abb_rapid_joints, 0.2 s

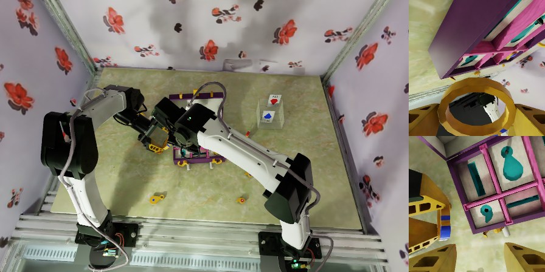R joints 56 117 113 -67 10 68, 283 63 163, 31 16 -94, -19 -95 -23, 37. L joints -8 117 86 -76 53 -34, 309 132 105, -27 -77 -58, 67 -58 46, 60. Camera -21 -15 784, 47 2 -88, 6 -100 1
T_ROB_R: MoveAbsJ [56.1,116.8,112.6,-67.3,9.6,67.9], vmax, fine, tool0;
T_ROB_R: g_MoveTo 37.3;
T_ROB_L: MoveAbsJ [-8.1,116.7,85.5,-75.6,53.0,-33.8], vmax, fine, tool0;
T_ROB_L: g_MoveTo 59.6;

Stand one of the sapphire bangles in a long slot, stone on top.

T_ROB_R: MoveAbsJ [56.7,115.9,110.6,-56.4,11.4,70.5], vmax, fine, tool0;
T_ROB_R: g_MoveTo 37.8;
T_ROB_L: MoveAbsJ [-6.8,118.6,85.7,-74.8,64.8,-49.8], vmax, fine, tool0;
T_ROB_L: g_MoveTo 54.4;
